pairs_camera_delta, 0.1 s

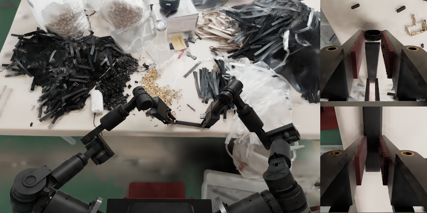R 254 108 1246, -9 41 91, 11 -90 42, 15. L 76 83 1246, 48 42 77, 11 -90 42, 21. Camera 1195, 2 -41 -91

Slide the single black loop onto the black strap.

R: position x=-4 y=+0 z=+0 rotation rx=-0.2 ry=+0.1 rz=+0.2 grip=-5 | L: position x=+0 y=+0 z=+0 grip=-5
